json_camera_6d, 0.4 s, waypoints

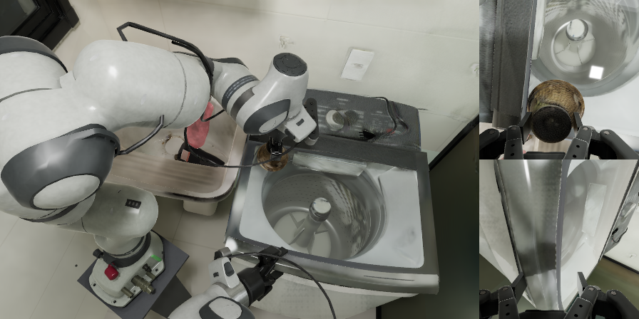R 114 276 849, 69 -21 69, 11 -91 -39, 71. L 102 -33 924, 2 45 89, -5 89 -45, 59. Camera 1282, 0 -54 -84
{"right": {"position": [0.114, 0.276, 0.849], "rotation": [-0.716, -0.346, 0.606, 0.112, -0.914, -0.389], "gripper": 0.071}, "left": {"position": [0.102, -0.033, 0.924], "rotation": [0.998, 0.040, -0.041, -0.054, 0.891, -0.452], "gripper": 0.059}}

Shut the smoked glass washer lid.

{"right": {"position": [0.115, 0.272, 0.847], "rotation": [-0.714, -0.349, 0.607, 0.106, -0.911, -0.399], "gripper": 0.071}, "left": {"position": [0.103, -0.034, 0.925], "rotation": [0.998, 0.039, -0.042, -0.053, 0.892, -0.449], "gripper": 0.019}}
